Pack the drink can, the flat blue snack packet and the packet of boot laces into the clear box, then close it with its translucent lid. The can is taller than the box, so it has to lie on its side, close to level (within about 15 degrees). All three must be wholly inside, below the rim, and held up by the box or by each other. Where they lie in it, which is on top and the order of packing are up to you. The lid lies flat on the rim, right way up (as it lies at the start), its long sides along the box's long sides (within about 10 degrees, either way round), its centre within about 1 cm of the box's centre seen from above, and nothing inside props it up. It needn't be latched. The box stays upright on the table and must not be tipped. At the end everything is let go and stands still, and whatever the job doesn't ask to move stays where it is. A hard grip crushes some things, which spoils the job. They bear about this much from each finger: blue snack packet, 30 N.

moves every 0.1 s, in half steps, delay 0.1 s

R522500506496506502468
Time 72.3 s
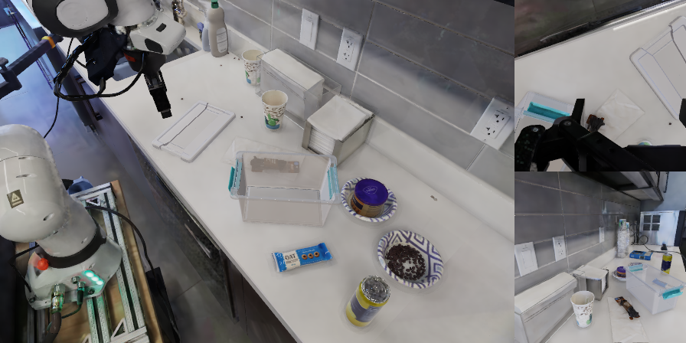C549 R444617400503599513464489593088e348549318

R544500511494510501468
R587520523489518500470
R625540531485524500481
R650562535483526501491
R662578541482526504500
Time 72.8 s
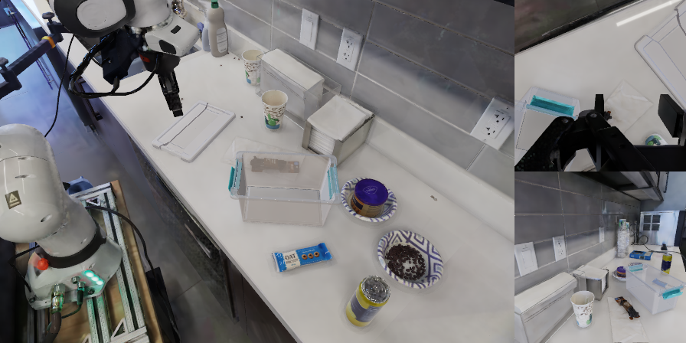C549 R453620403504599510471491595055e355544325

R663584544483524505500
R662586547483524505500
R660586548483524505500
R660584548484524503500
R656588548486522502500
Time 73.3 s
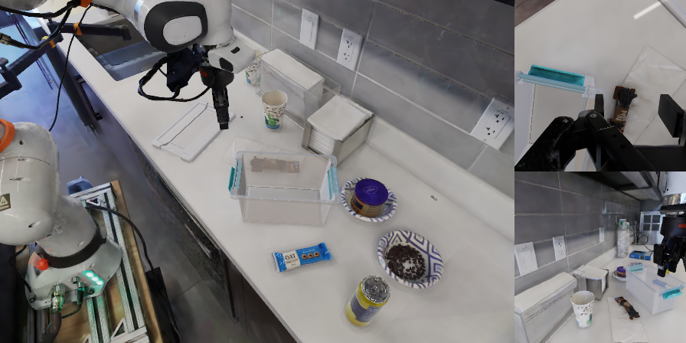C549 R476634408503600501484499599056e380532343

R652590547487522501500
R642596545488520503500
R635602544490520502500
R620610539491518500500
R607616534491518500500
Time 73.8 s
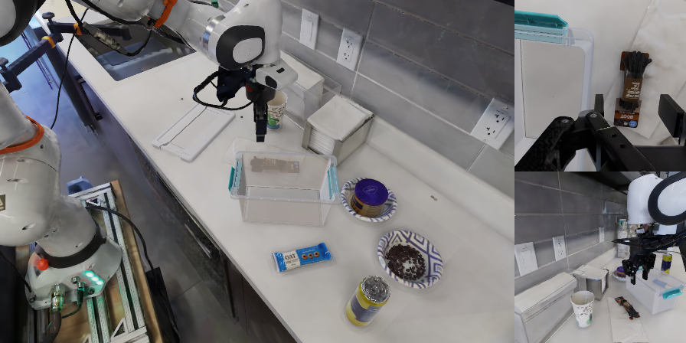C549 R501654414500600492497508600056e414535356

R583612525493514499500
R563606520495512498500
R546570515497508497500
R531536511498504496500
R524506509498502494500
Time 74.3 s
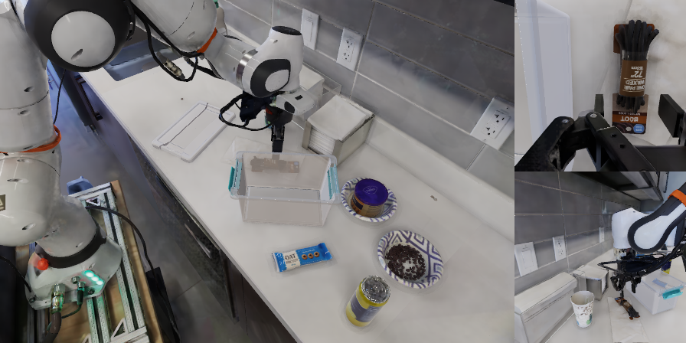C549 R511674417497599489504512599056e433545362

R520490506498502494500
R517488504497502493500
R515490500498502494500
R510494498
R506496498
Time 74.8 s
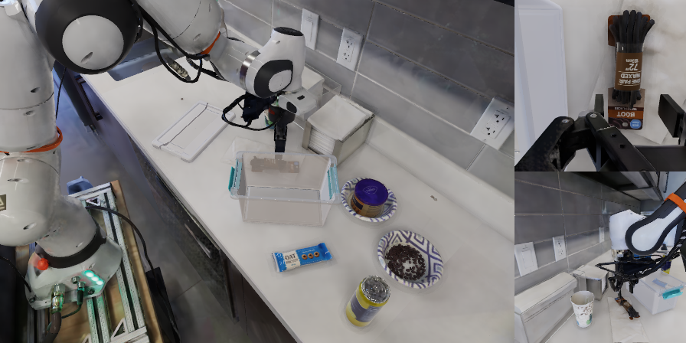C549 R514674419498599488505512599056e435546363

R503498497
hold
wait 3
R486500508500494500500
R474500516500490500500
R474500516500490500500
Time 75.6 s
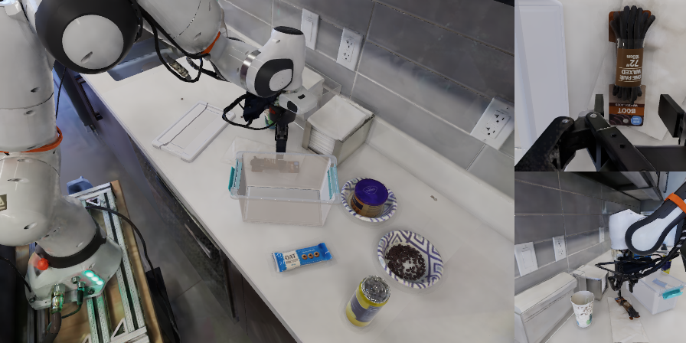C549 R514674419499599488505512599056e435546363

R478500510500492500500
R485512500
R490526491
R491542489
R493554490
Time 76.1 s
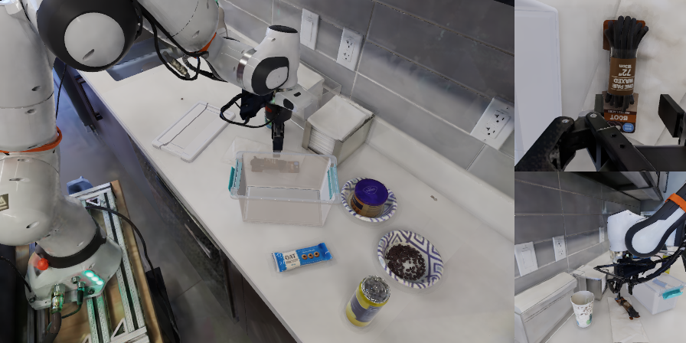C549 R512675421500599487502513599056e435546364

R496562491
R499564492
R498558494
R498552496
R497536499
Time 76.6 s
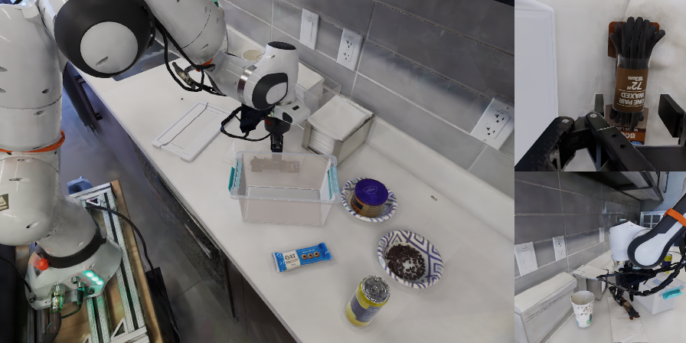C549 R511684419499599487501513599056e438549365

R498522501
R498512501
R498506501
R498506501502500499460
R498506501502500499460
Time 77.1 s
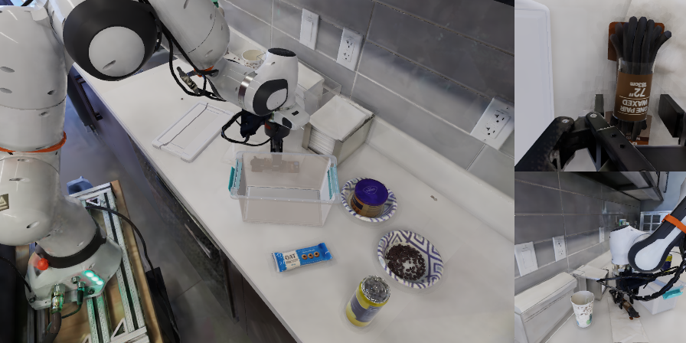C549 R511687419499599487501513599055e440550366

R498506501502500499460
R497506499502500499460
R497504499502500499467
R497502499500500500476
R497502499500500500477
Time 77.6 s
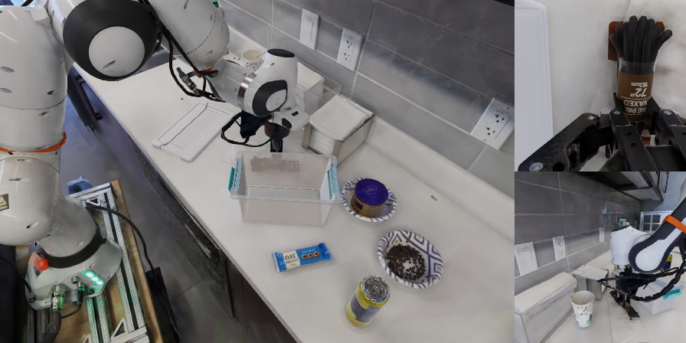C549 R511688419500599488501512599023e440550366

R497502499500500500477
R497502499
R497502499
R497502499
R497502499
R497502499
R497502499
R497502499
R497502499
R497502499
R497502499
R497502499
R497502497
R497484497
R497464499
R497424497
R495384498
R491344495
R486320493
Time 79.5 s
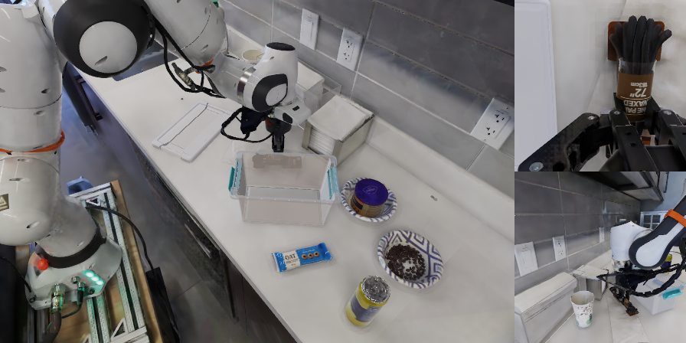C549 R513681419502599488502512599023e436548364

R483310486501498508490
R482312479503498507490
R484326453506500508490
R485342430508500509490
R485394395510502509490
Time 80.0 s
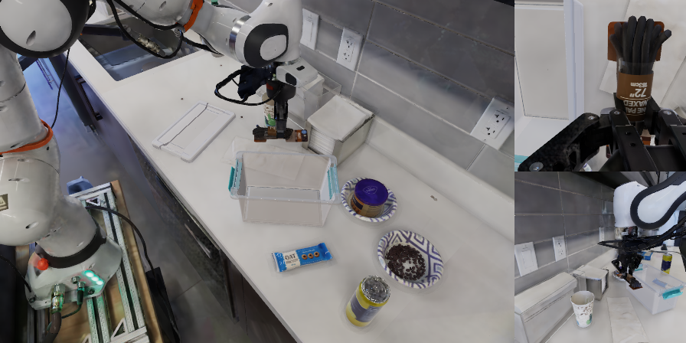C549 R514651416503599488504511599023e422538358

R484438369515502509490
R481488356515502509490
R478518355516502506490
R480528384517500504490
R479526413516500502490
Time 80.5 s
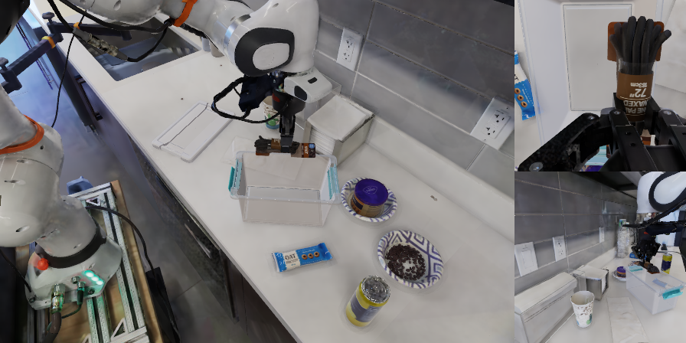C549 R515644391500600494508506600023e412534351

R481510456512498502490
R485496487509496500490
R487486506509496500490
R490482511509496500490
R491480510506496499490
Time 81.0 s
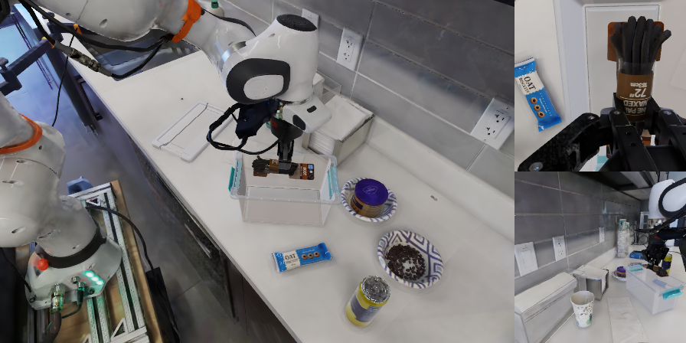C549 R513649381500600497509503600023e410533348

R493482509506496499490
R492484508504496500490
R493490505
R496494500
hold
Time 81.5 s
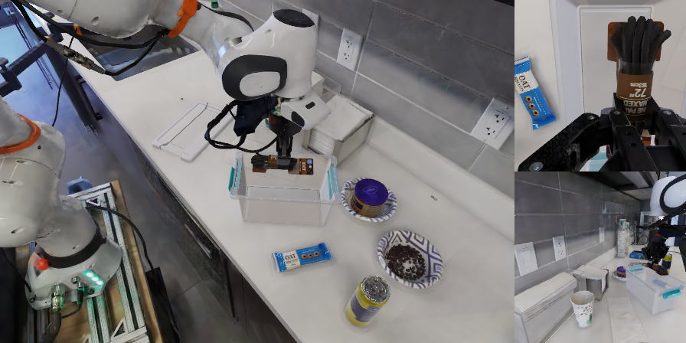C549 R513647383501600500507500600023e408533348

hold
hold
hold
hold
hold
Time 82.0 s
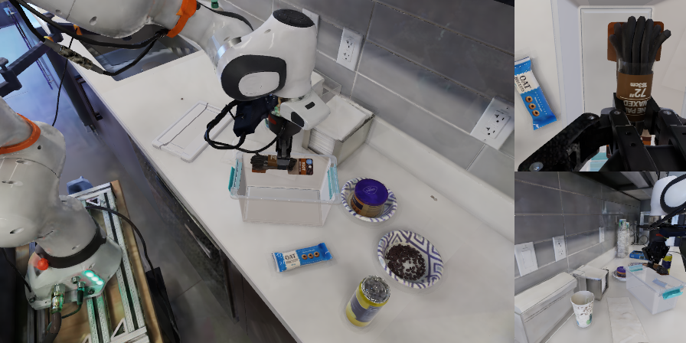C549 R512647382500600500507500600023e408533348

hold
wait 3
R503500503
R507520501
R511540500
R512570497497500499490
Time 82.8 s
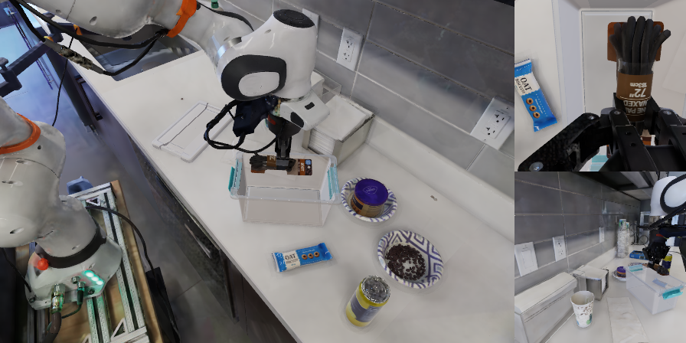C549 R512647382499600500507500600023e409533348

R514596496493500499490
R516614491488500498490
R514622487483500496490
R513616485479500496490
R511606484476500495490
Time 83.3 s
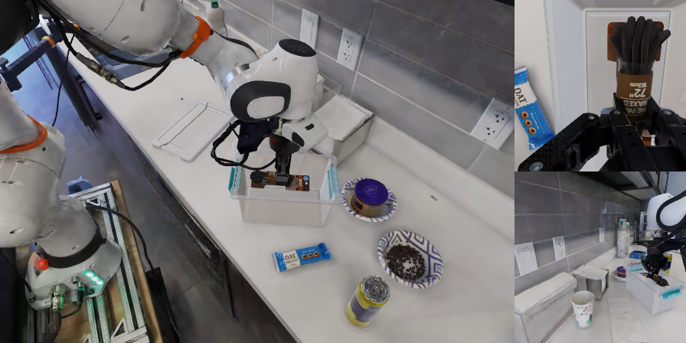C549 R512662380496600495507506600023e417535350

R509590485473500494490
R510576487473500494490
R513566490471500493490
R517560488471500493490
R519554488472500495490
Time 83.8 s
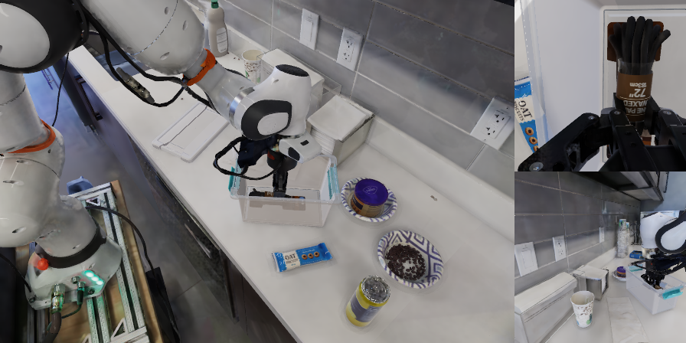C549 R511677376496598479506522597023e427539353

R515552485472500497490
R515536489480500498490
R515524494486500497490
R514512496491500495514
R512506497493498494508
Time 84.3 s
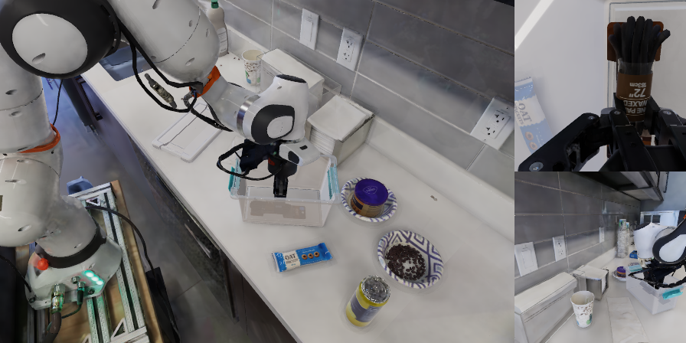C549 R512683374495595469506532595023e433543356

R507504497493498494508
R506504499494498496500
R504504500
R503506501
R502504499
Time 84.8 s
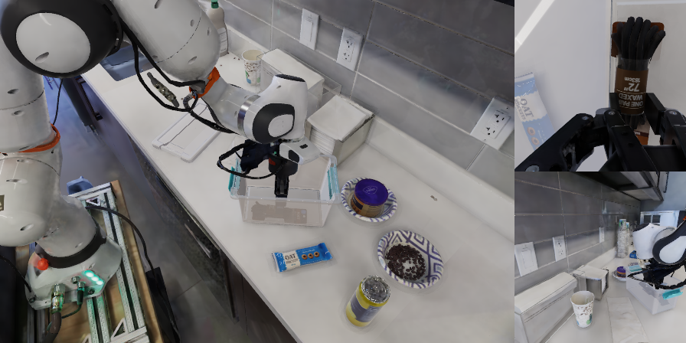C549 R513684374497594466506534594030e434543357

R502504499
hold
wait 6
R501486506508500499500
R502470514517500499500
R501446523530500498500
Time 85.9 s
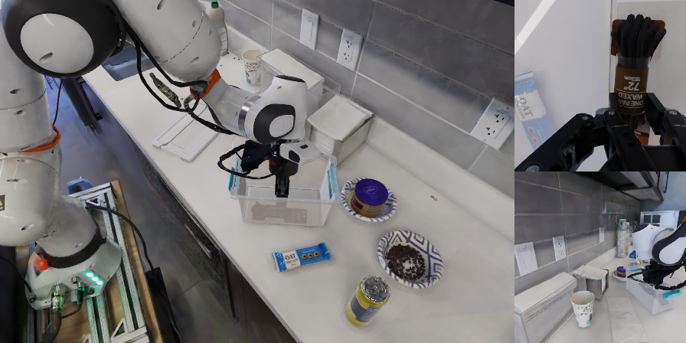C549 R513684374497594466507534594030e434544357

R499424533542500497500
R497394534550498495500
R490374533552498495500
R485350522544494492500
R481336512536492487500
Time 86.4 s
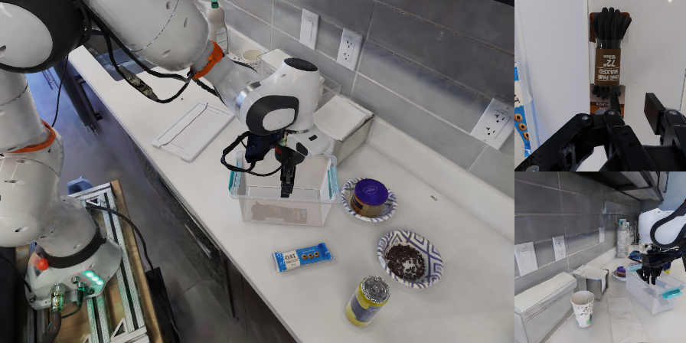C549 R516673380497599486508514599030e427539353

R471340473526482480500
R462348438523474473500
R454394389522466464540
R450436351523464457540
R455486332525462452540
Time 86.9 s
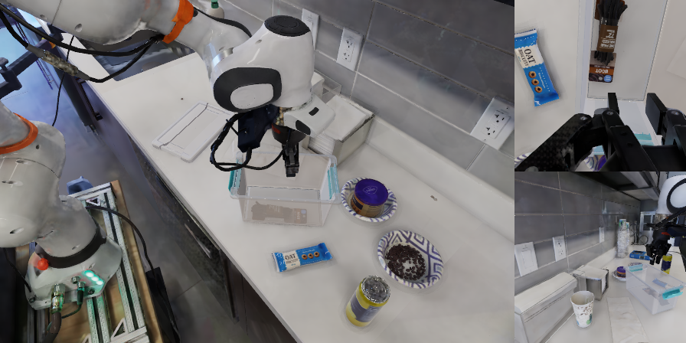C549 R517644374512599505495495600038e403532345

R457520327524462450540
R471538334523460448536
R486542343523460447526
R515542354522458445517
R531538366520460446507e544512420
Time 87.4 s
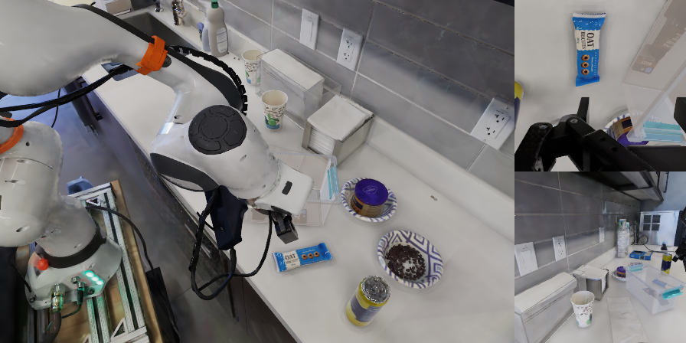C549 R513647342534591526470485594084e391532334

R538530387516468452500e551510441
R556536384514468452500e593508477
R560526402507474462500
R569532402509474466500e654508579
R571518417502478469500
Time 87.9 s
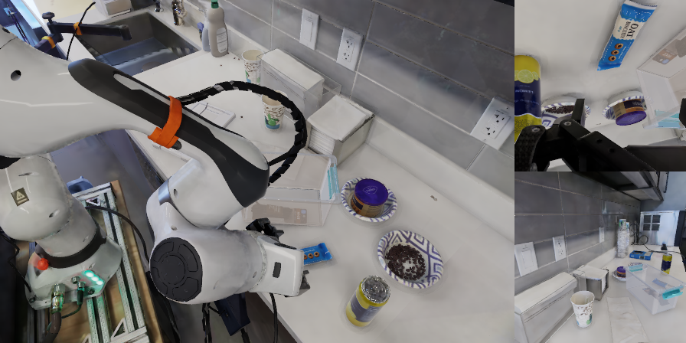C549 R517652327547577544451482585087e397533324

R582524414500480470500
R575532426496482476500e694552629
R589546409501476471500e732594602
R601560391503472466500
R611572375507466460500
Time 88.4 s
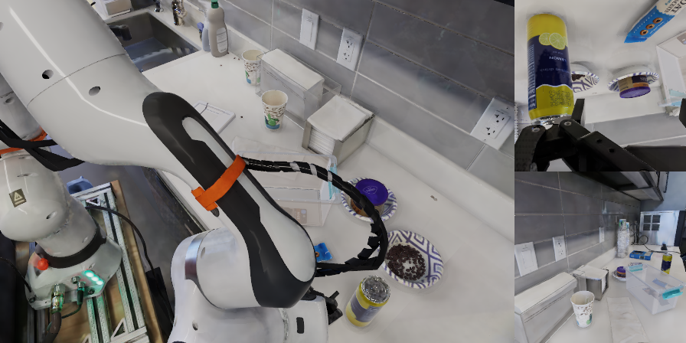C549 R528652316555562557437486576087e422537340

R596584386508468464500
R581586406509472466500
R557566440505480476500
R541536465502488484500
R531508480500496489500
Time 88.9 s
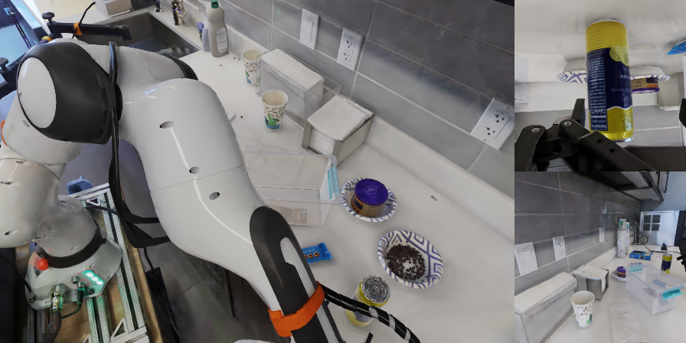C549 R542664299553547571421496562087e456561334

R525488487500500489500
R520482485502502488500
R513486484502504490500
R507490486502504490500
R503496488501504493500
